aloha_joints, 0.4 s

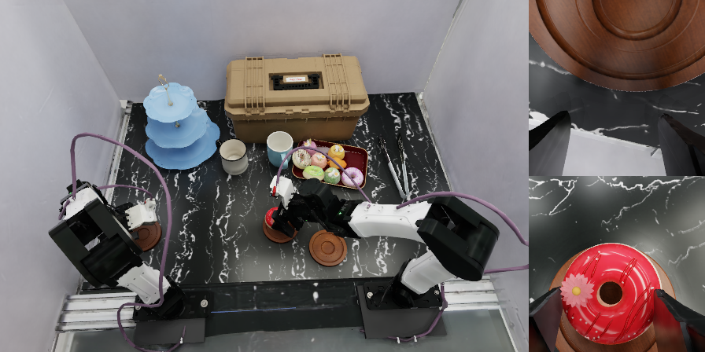R joints 52 88 37 16 -12 -7, 222 14 69, 34 76 -56, 91 -42 -2, 58. L joints 41 92 52 -49 7 113, 199 491 31, 9 -8 -99, -95 -31 -6, 60. Camera -163 50 934, 52 0 -86, -4 -100 -2
[0.720, 1.609, 0.899, -0.861, 0.116, 1.975, 0.66, 0.901, 1.536, 0.639, 0.283, -0.218, -0.119, 0.65]

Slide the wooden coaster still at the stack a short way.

[0.723, 1.651, 0.890, -0.861, 0.107, 1.978, 0.64, 0.904, 1.568, 0.607, 0.292, -0.198, -0.108, 0.51]
